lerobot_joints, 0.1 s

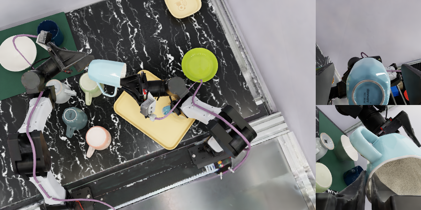R joints 24 85 31 68 -52 -50, 309 -41 253, 23 96 16, 43 -25 87, 7. L joints -14 119 77 66 61 -103, 427 29 291, 22 -96 20, -19 16 97, 88. Camera -20 -58 1306, 20 -7 -98, -35 -94 0
{"right_j1.pos": 23.6, "right_j2.pos": 84.6, "right_j3.pos": 31.4, "right_j4.pos": 68.2, "right_j5.pos": -51.8, "right_j6.pos": -49.5, "right_grip.pos": 8, "left_j1.pos": -13.8, "left_j2.pos": 119.1, "left_j3.pos": 76.9, "left_j4.pos": 66.0, "left_j5.pos": 60.8, "left_j6.pos": -103.0, "left_grip.pos": 100}

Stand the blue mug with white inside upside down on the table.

{"right_j1.pos": 23.6, "right_j2.pos": 84.6, "right_j3.pos": 31.4, "right_j4.pos": 68.2, "right_j5.pos": -51.8, "right_j6.pos": -49.5, "right_grip.pos": 0, "left_j1.pos": -16.9, "left_j2.pos": 119.1, "left_j3.pos": 76.9, "left_j4.pos": 68.0, "left_j5.pos": 68.1, "left_j6.pos": -103.2, "left_grip.pos": 100}
